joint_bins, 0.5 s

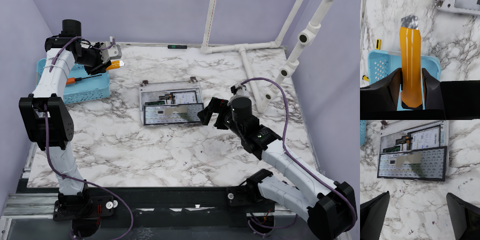R joints 26 49 31 -10 4 33, 265 -162 160, 82 33 -48, 10 -89 -45, 88. L joints -3 114 108 -53 32 72, 489 228 185, 41 -53 -74, -91 -23 -34, 32. Camera -190 24 964, 48 -8 -87, -9 -100 4

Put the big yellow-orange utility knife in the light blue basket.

128 128 128 128 128 128 255 152 138 138 125 132 145 49
